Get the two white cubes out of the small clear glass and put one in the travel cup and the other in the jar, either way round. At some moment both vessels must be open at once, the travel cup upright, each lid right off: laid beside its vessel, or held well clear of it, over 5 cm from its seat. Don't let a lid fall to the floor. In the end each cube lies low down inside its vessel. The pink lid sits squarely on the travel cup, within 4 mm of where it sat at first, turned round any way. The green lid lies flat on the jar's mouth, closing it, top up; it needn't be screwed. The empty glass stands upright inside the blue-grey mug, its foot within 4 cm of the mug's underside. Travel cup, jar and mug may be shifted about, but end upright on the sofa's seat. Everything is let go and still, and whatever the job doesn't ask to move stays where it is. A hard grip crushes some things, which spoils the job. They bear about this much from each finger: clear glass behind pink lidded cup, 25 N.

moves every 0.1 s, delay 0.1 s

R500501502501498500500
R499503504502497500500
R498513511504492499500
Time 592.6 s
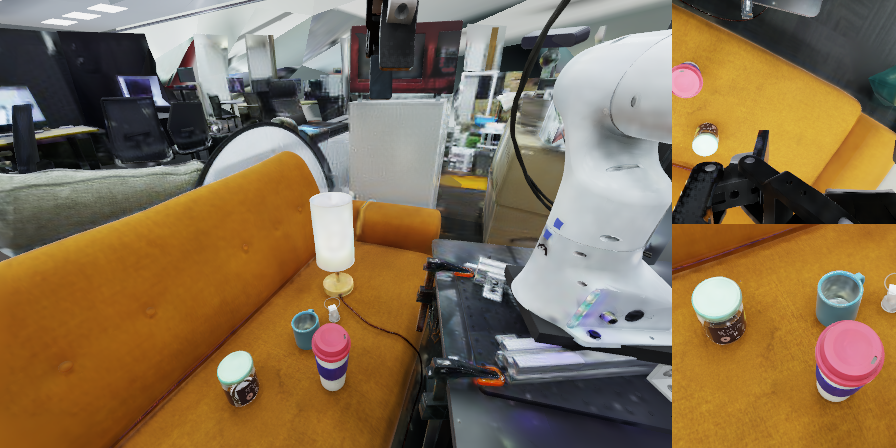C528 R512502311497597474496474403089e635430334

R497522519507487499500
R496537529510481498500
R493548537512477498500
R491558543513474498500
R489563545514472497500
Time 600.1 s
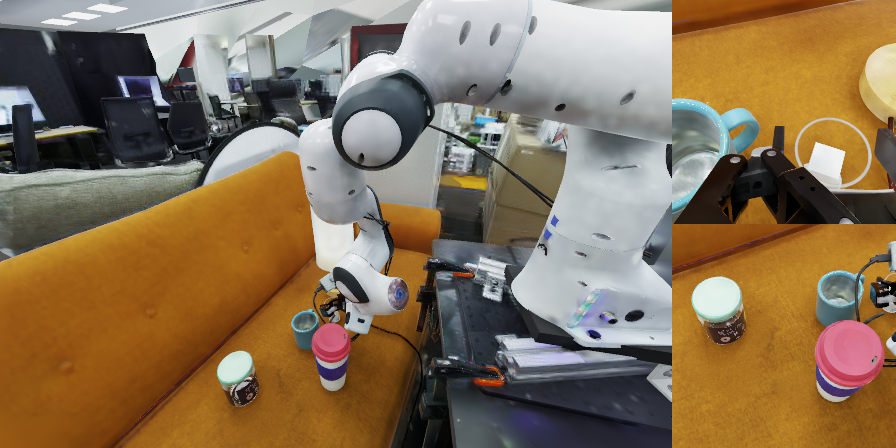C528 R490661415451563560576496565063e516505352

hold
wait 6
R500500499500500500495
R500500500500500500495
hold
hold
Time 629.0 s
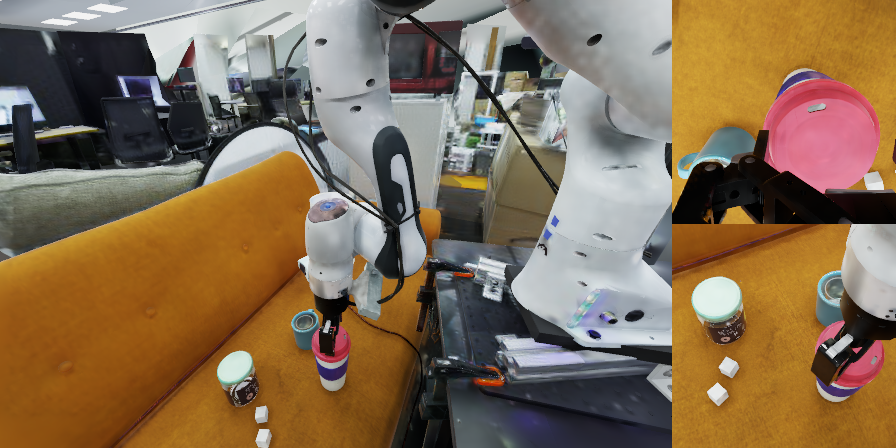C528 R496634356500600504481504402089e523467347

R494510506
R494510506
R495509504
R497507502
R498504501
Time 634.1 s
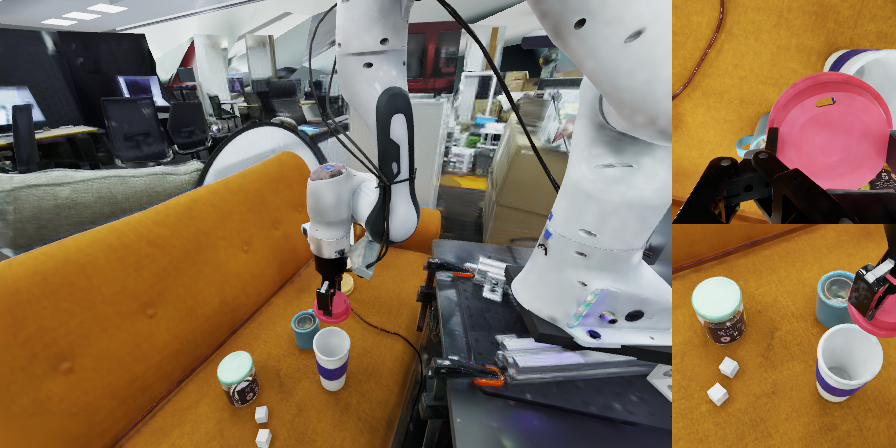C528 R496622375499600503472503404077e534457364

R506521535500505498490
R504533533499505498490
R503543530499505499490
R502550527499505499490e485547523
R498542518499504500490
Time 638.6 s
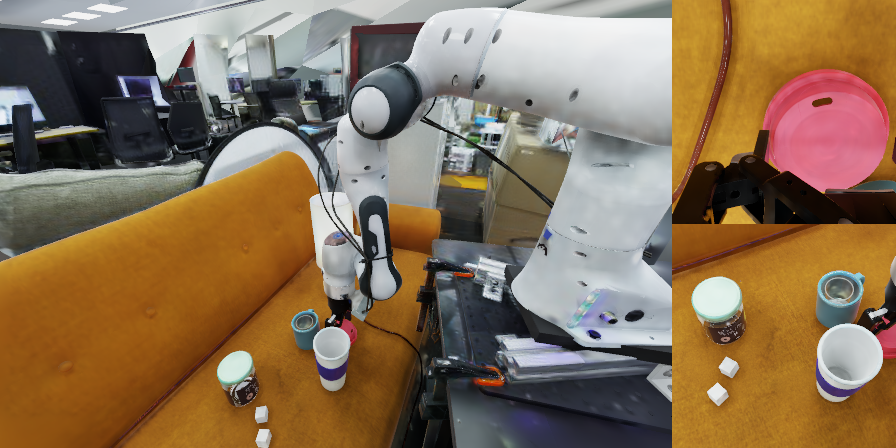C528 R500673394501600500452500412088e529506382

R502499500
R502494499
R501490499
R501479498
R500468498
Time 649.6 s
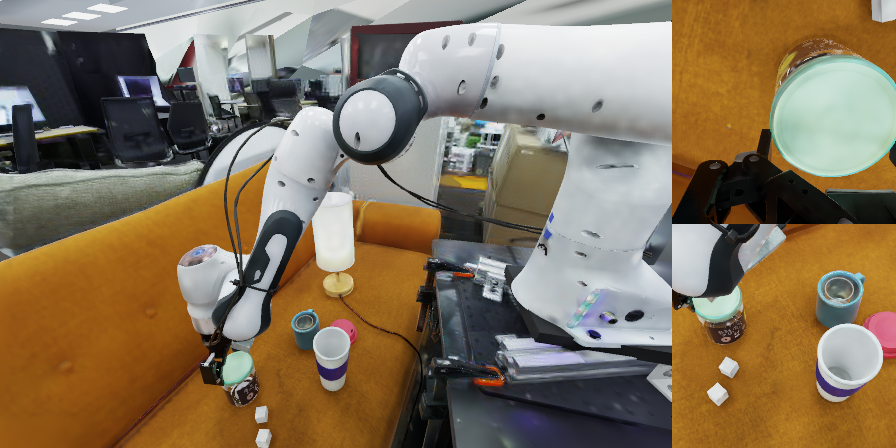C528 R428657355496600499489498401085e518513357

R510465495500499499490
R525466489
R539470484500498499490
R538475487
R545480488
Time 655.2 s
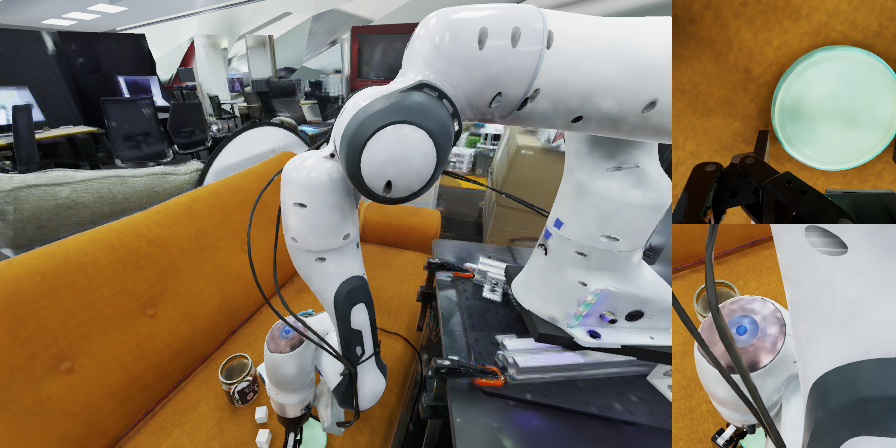C528 R473677325496600498497498400089e515512334

R485459500501506497500
R477462501501507496460
R476468500501507495460
R479474499500507495460
R483482500499506496470
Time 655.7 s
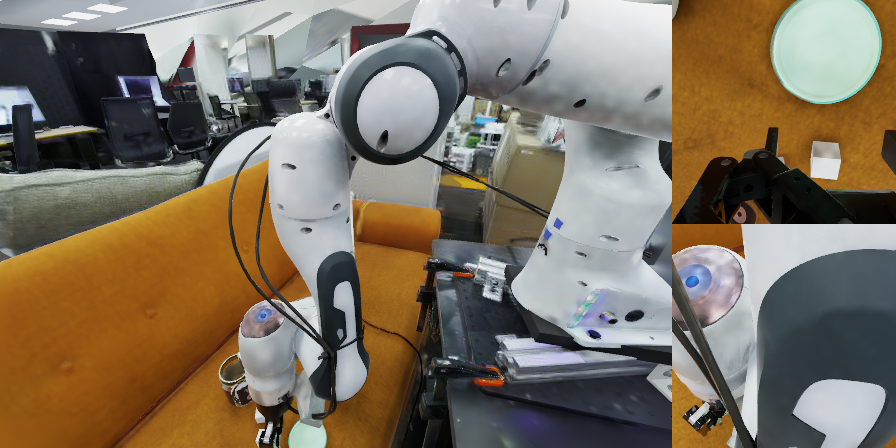C528 R465666325495600500492500400077e514503335

R486488501499505496480
R488493502499504496490
R490494502499503496500
R491495501499503497500
R492495501498502497500
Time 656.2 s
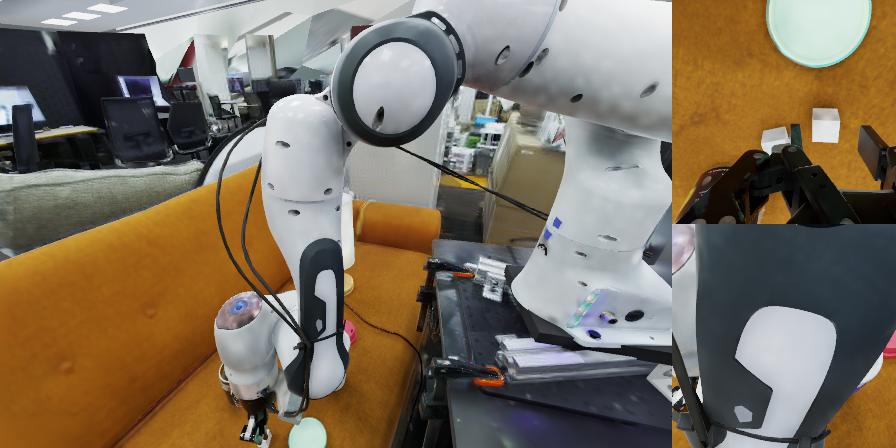C528 R458661326497600501486501401046e514500337

R493496501498502497500
R493499501499502496500
R493501502499503496500
R495503501499502497500
R498503500498501497500
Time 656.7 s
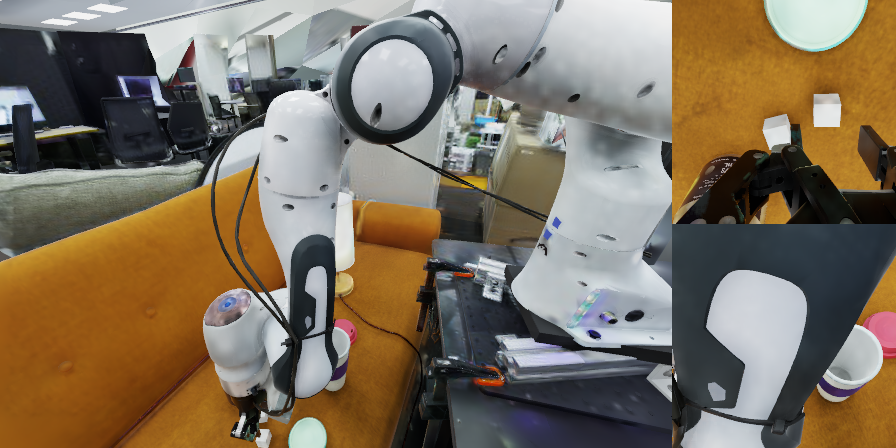C528 R455660326498600501482501402046e514500338

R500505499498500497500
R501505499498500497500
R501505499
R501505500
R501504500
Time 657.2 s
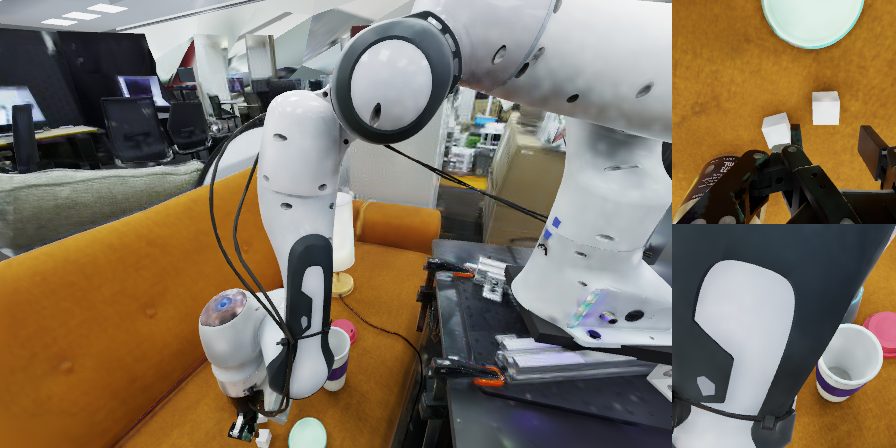C528 R454660326499600501481501402046e514500338

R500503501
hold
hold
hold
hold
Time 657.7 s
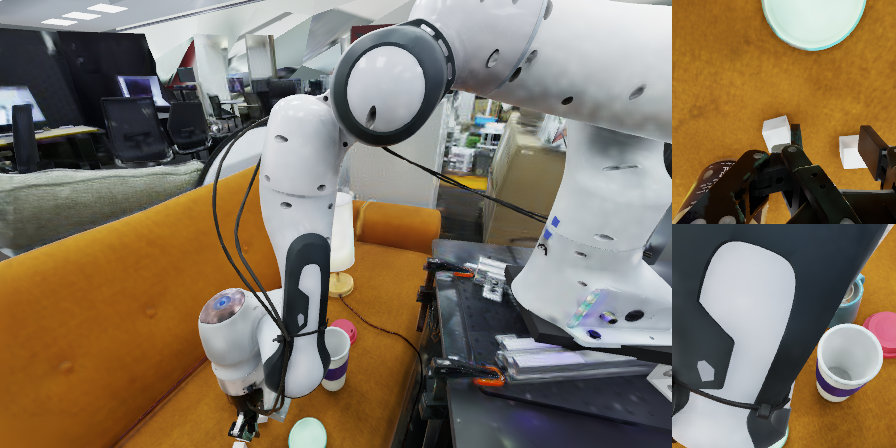C528 R454661326500600499482500402046e514501341

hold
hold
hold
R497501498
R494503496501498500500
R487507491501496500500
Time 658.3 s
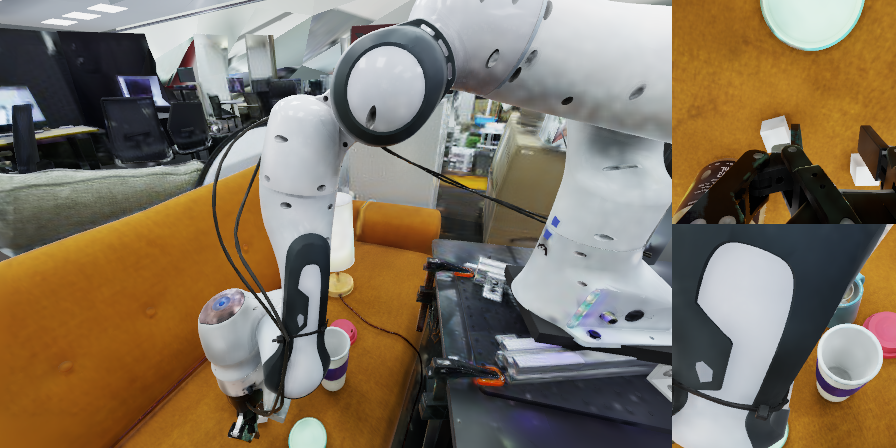C528 R454661326501600499482499402046e514501340

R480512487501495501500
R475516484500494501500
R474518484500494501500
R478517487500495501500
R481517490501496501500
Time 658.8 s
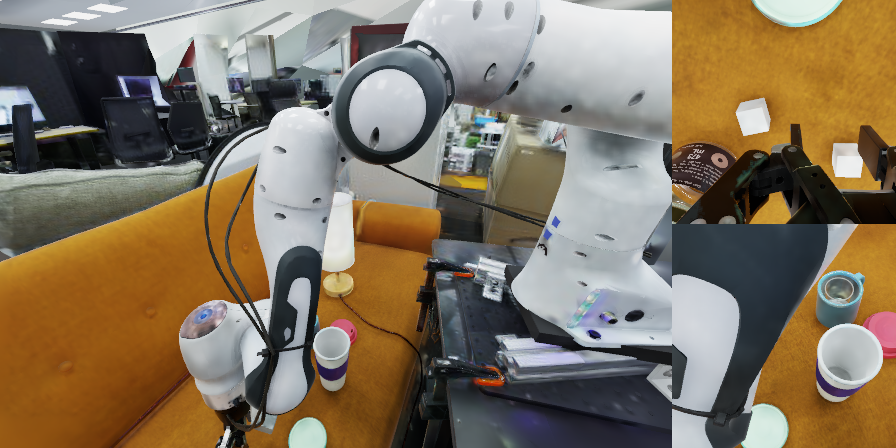C528 R449663322501600499488500401046e515506339

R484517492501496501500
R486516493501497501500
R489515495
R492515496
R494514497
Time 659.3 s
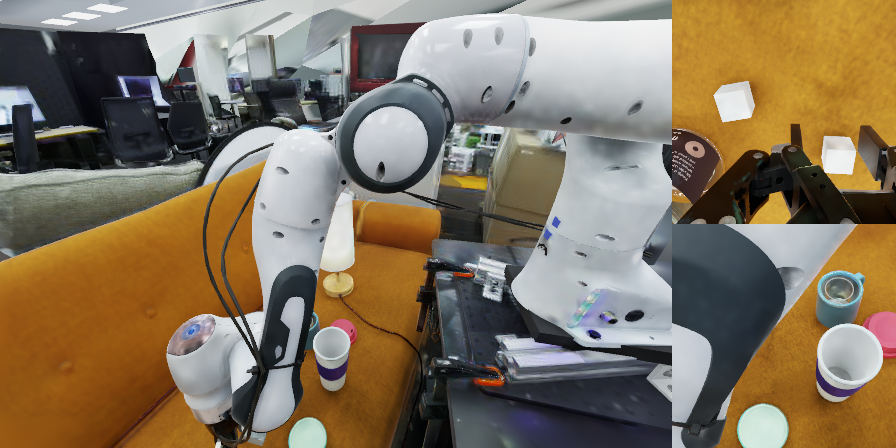C528 R444668319501600500492500400046e515515337

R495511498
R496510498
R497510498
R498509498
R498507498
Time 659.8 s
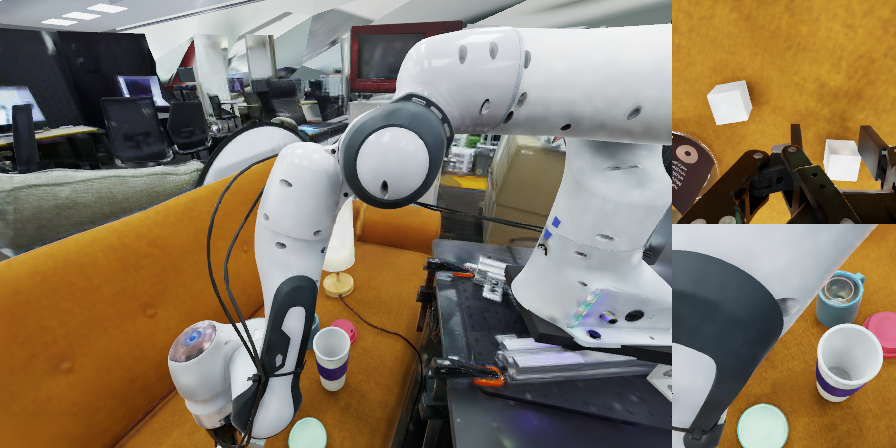C528 R443672319501600500492500400046e516519337

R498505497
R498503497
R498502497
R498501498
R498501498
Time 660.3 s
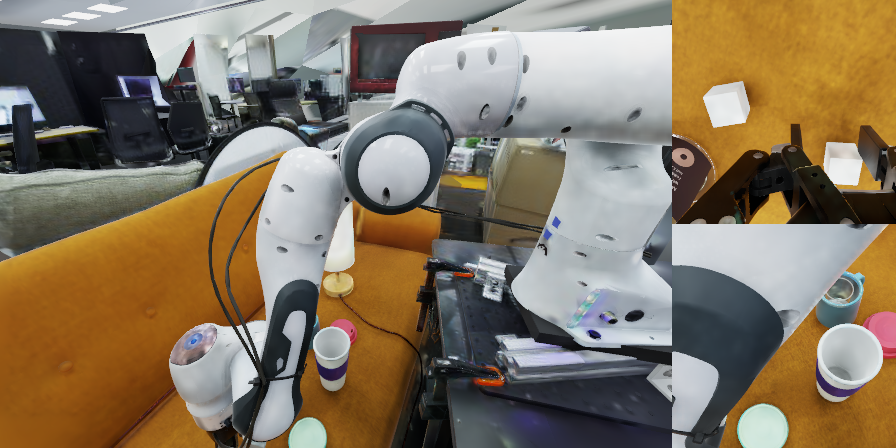C528 R443673319500600500492500400046e516520337

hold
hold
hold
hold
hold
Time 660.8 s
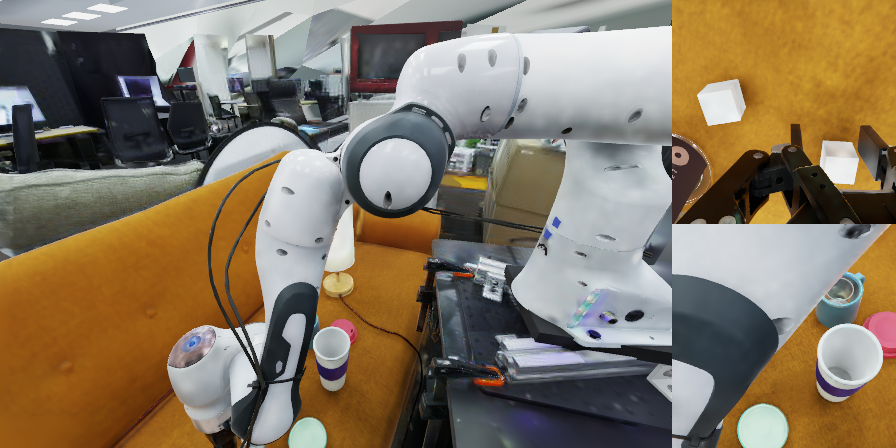C528 R443673318500600500492500400046e516520336

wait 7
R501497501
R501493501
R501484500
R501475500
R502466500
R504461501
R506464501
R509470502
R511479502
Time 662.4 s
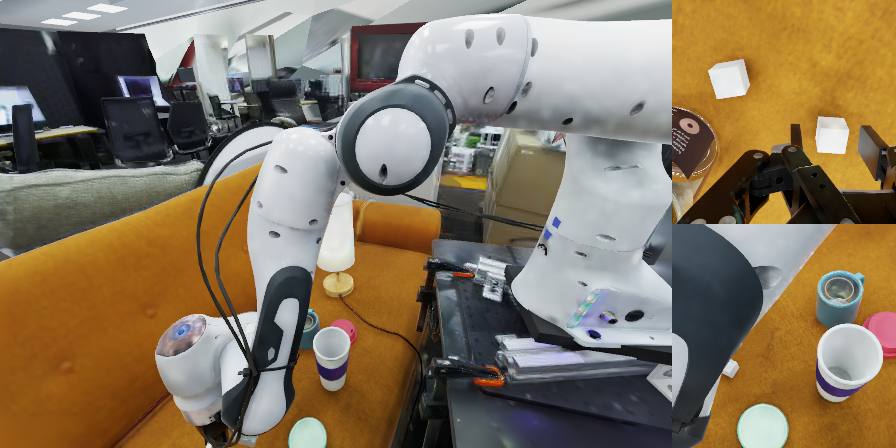C528 R440665318499600501494501400046e515514336

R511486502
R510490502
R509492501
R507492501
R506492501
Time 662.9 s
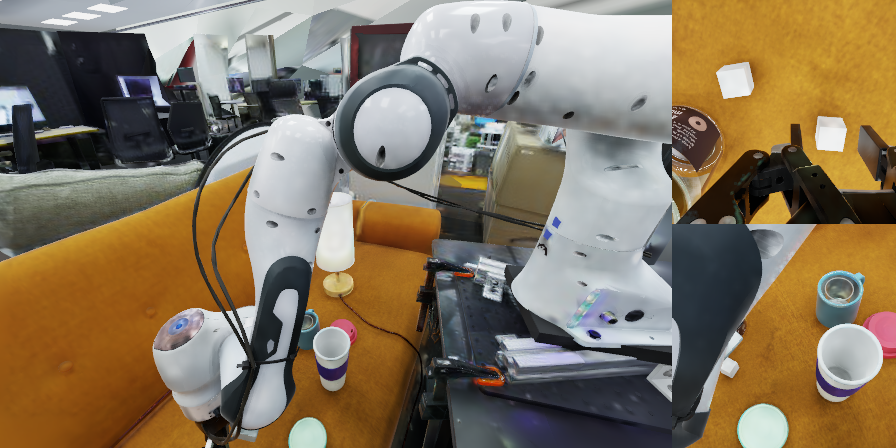C528 R441663318500600501494501400046e515510336

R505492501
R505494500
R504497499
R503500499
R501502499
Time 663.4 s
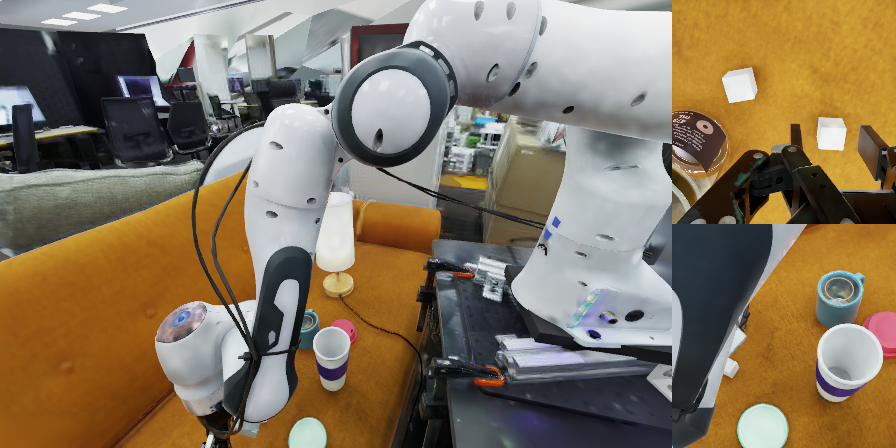C528 R443660319500600500492500400046e514507337

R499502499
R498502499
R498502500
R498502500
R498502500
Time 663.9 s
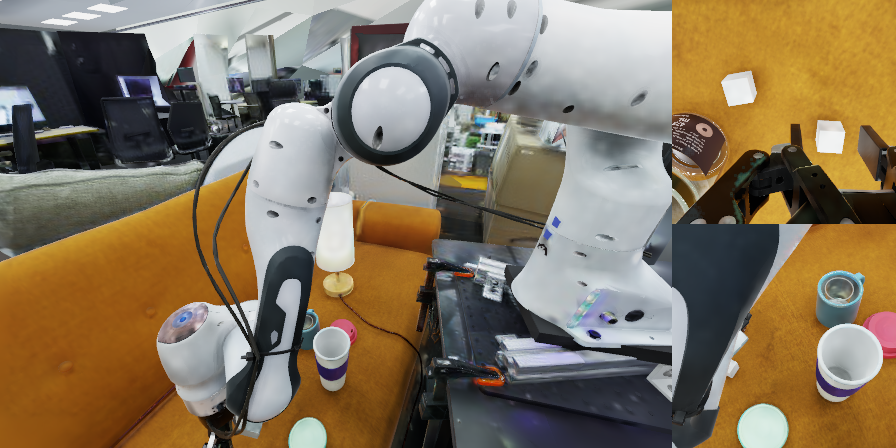C528 R443660319500600500492500400046e514507337

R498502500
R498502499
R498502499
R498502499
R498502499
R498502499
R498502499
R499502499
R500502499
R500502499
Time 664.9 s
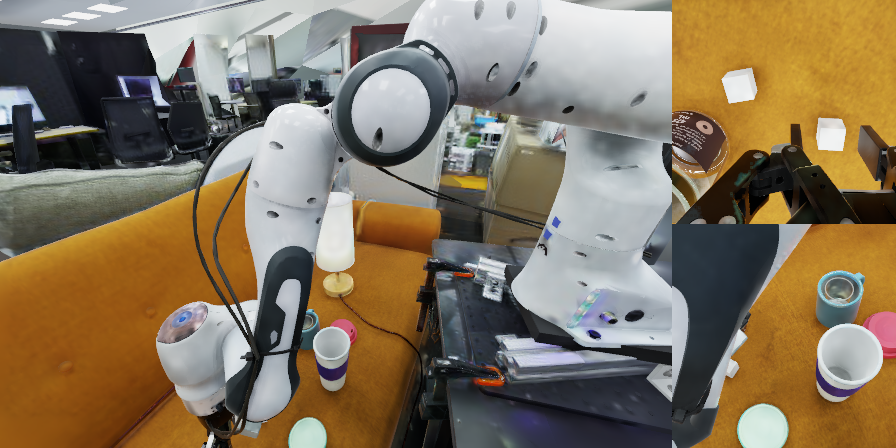C528 R443660319500600500492500400046e514507337

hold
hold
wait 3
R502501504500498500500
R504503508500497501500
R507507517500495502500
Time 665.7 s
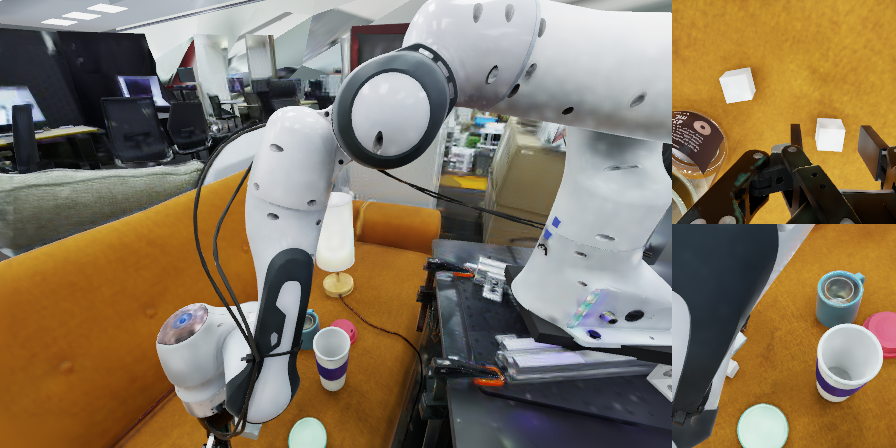C528 R443661319500600500493500400046e515508338

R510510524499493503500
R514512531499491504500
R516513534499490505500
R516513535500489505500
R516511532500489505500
